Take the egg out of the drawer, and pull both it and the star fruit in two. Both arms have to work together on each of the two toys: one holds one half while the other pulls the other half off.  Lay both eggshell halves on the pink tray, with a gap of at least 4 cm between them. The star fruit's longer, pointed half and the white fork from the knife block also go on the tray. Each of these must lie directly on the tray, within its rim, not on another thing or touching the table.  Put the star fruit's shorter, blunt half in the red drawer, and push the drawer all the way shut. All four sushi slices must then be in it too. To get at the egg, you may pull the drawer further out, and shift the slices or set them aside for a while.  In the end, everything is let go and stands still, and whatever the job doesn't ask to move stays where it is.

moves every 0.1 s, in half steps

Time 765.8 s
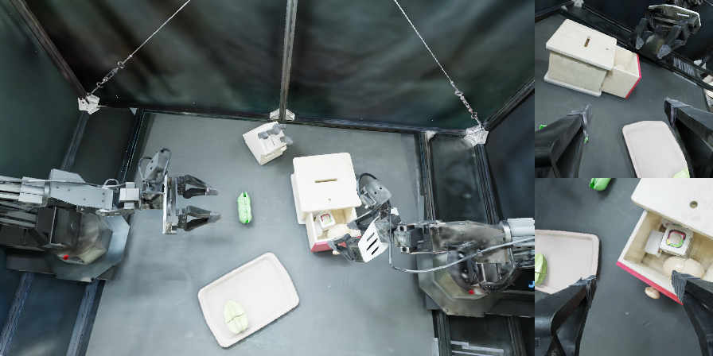C566 R542699305438574526570537561068 L477683317597523508518456412069

R500500502504484498460 L505520482512510505486
R502502506508468496460 L508540466524520507486
R502500510508462498465 L510554450532530509492
R500496510506462500483 L513556443532534507500
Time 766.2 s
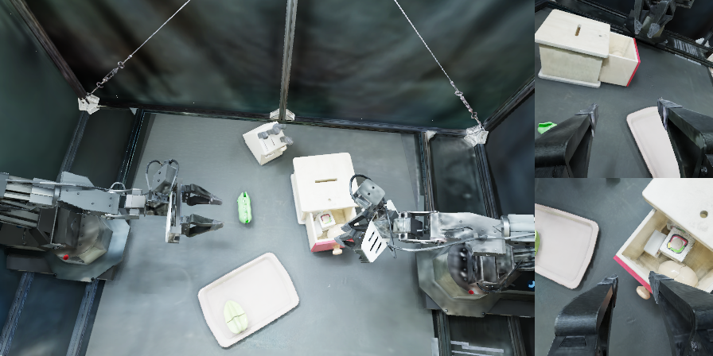C566 R542700305437576516555529578024 L479690313596528501511468406056

R498494508504464502494 L513560443532538507500
R496492506502464502500 L513558441530538507500
R494492506502464500500 L511558440528540507500
R492488508502462500500 L511560438526540507500
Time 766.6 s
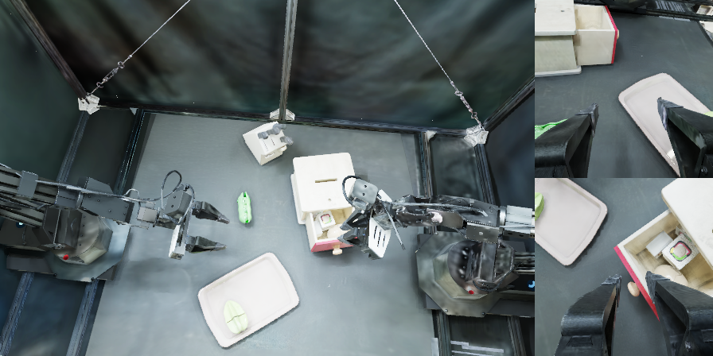C566 R543702305436577502532525591021 L480703304592536486491484402056

R490484508504462502500 L513556437524542503500
R490484510504462502500 L517552435520544501500
R490484508502476502500 L514530455512530499500
R490484508504476502500 L514530455510530496500
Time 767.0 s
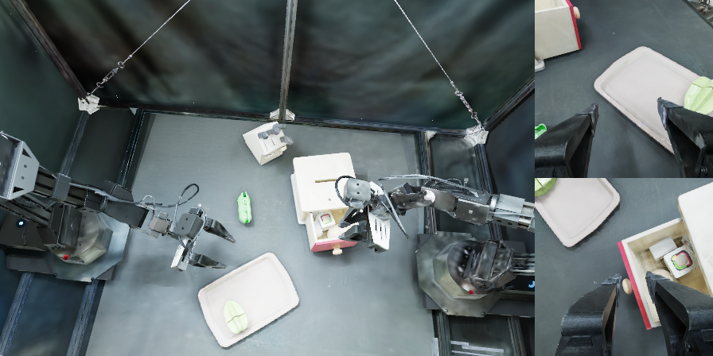C566 R544701306438578490512522597021 L482713295586541471471493405056

R490486508506468502500 L516538451510536496500
R492486508506476502500 L514528459508530496500
R492486510504474502500 L509508476504516496500
R492484510508466502500 L506494492502504496500
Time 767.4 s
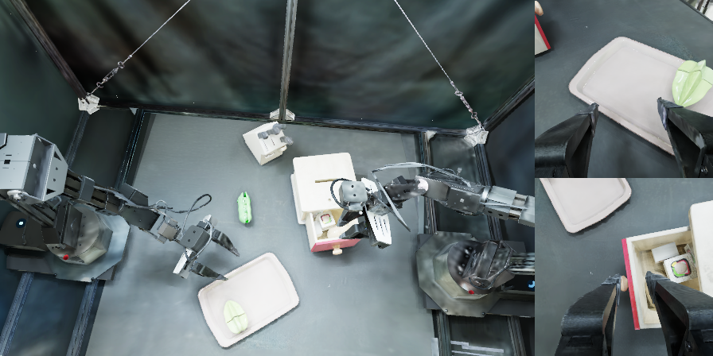C566 R544702306442579481493519598021 L482719289581543460457496410056

R491486512508460502500 L508490498
R492486510508458500500 L508488498
R494488510508458500500 L506488496
R493488512510456500500 L506488496
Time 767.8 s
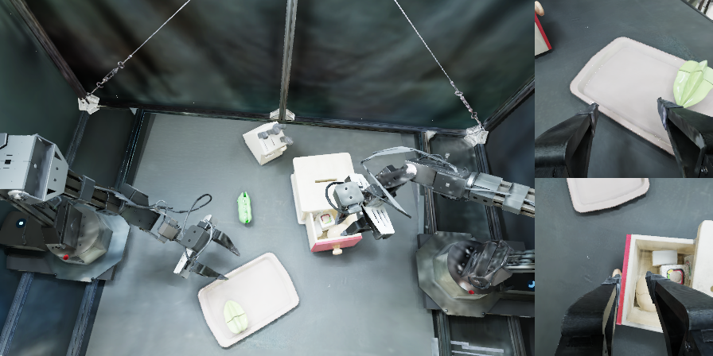C566 R544702308450581470467514593021 L483719290581543460458497409056

R495488512510456500500 L506488498
R495488512510456500500 L504490496
R495490512510456500500 L500494498
R495492512510458500500 L500496498
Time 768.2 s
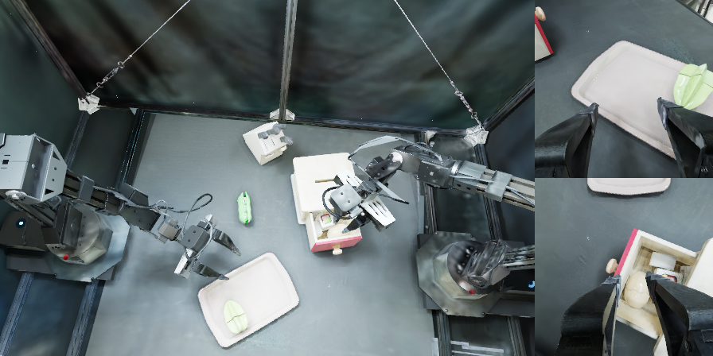C566 R544702309461584462442510581021 L483718289582542460457498410056

R495492514510458498500
R495492512510456498500
R495492512510456500500
R496492510510454500500
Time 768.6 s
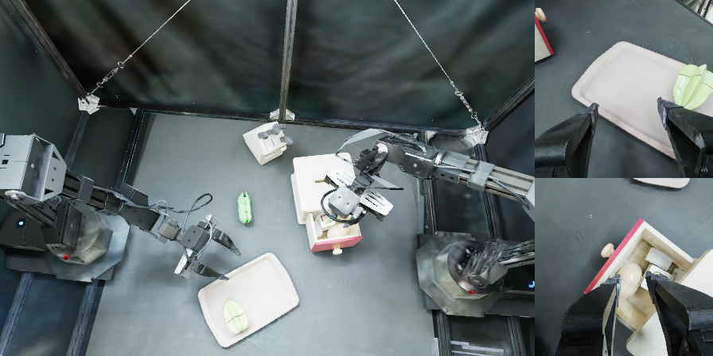C566 R545703312474587459423507564021 L483718289582542460457498410056

R494494508510454500500
R494494506510454500500
R494498506510454498500
R494498508510454498500
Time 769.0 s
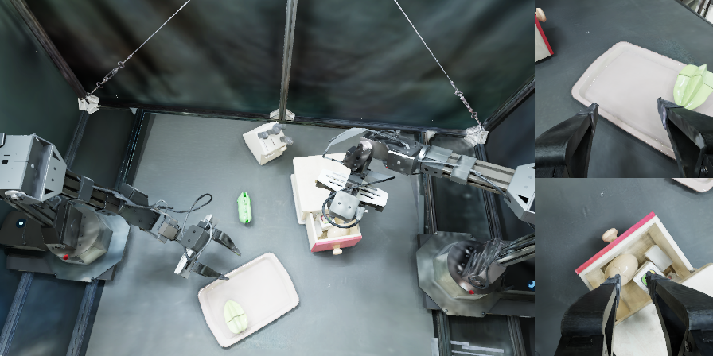C566 R545704315487590458409506540021 L483718289582542460457498410056

R496500508510452498500
R496500510510454500500
R496502510508456500500
R494500510508460500500
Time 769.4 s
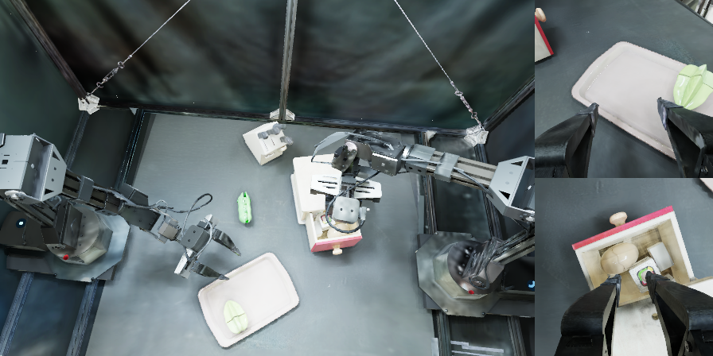C566 R546707317500592461401506515021 L483718289582542460457498410056

R494498506508468500500
R494496504508468500500
R496496506508466500500
R496496506506470500500
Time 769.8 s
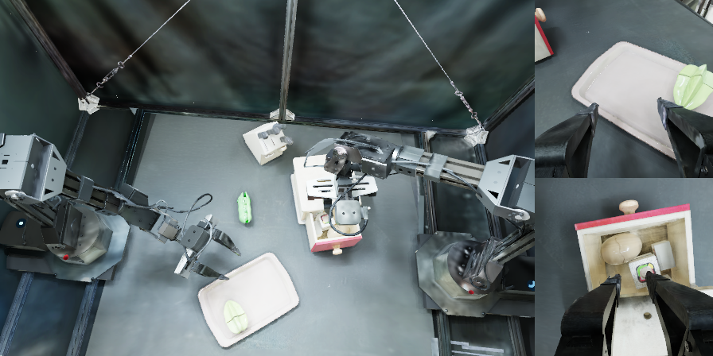C566 R546709319509594466400508496021 L483718289582542460457498410056

R494492502504482502500
R494490500502492502500
R492488498
R494488496
